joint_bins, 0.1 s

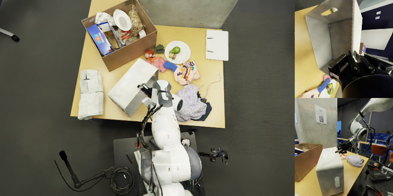R joints 2 22 -3 -122 99 139 -45, 651 103 286, 52 64 -56, 37 42 83, 18. Camera 276 76 1428, 25 -2 -97, -6 -100 0

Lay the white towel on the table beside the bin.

129 128 128 128 128 129 129 0
